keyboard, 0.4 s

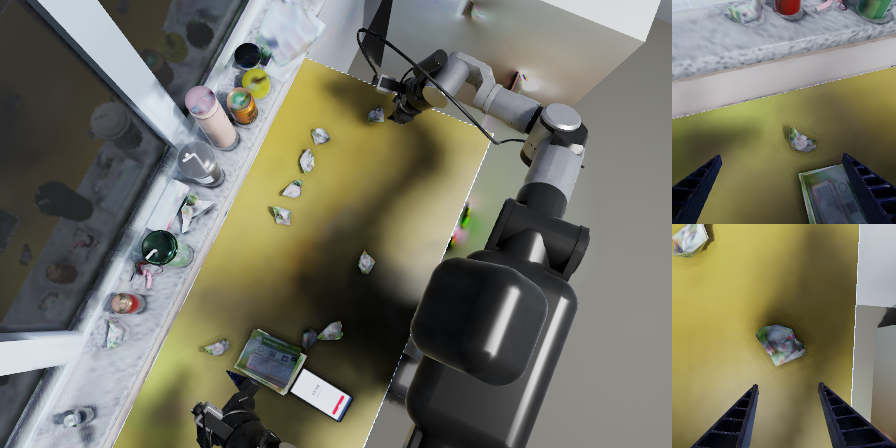R 156 1353 569, -42 90 14, 30 0 95, 52. L -275 1206 -167, -61 61 51, 63 -1 77, 103. Camera 1429, 0 98 18, 100 0 0

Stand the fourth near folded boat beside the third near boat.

R> a15 f32 w3
